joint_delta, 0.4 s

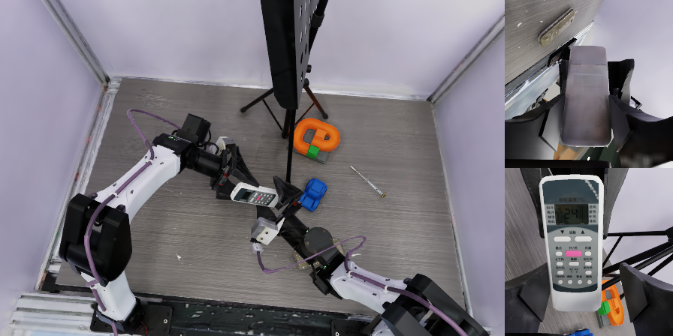R joints 45 91 26 65 -1 -50, 316 -17 158, 69 72 -1, 47 -44 76, 80. L joints -18 113 84 -43 63 -52, 315 29 168, -15 -89 -43, 46 -45 76, 54. Camera 61 6 892, 40 2 -92, 7 -100 1

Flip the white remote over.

R500447446504475497501 L508498494516507479460
